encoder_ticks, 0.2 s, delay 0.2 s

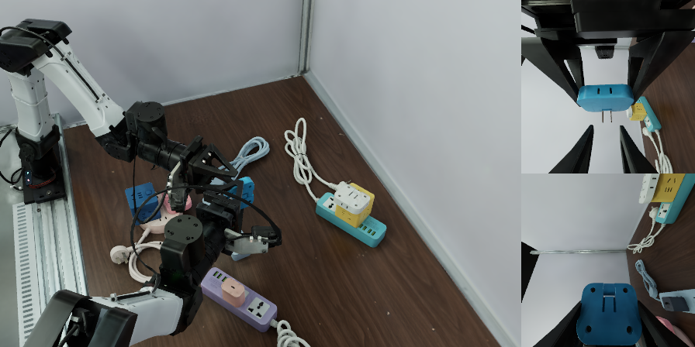R joints 50 107 54 51 5 91, 358 -3 200, 72 70 -3, -3 -2 -100, 65. L joints -43 102 46 54 4 90, 361 46 200, 68 -73 -3, -2 2 -100, 35. Camera 185 -572 896, 24 64 -73, 94 -35 0
2615,3263,2659,2633,2110,3083,65,1556,3208,2575,2661,2092,3076,35

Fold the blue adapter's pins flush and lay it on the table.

2615,3262,2659,2633,2110,3083,24,1560,3251,2648,2630,2099,3075,36
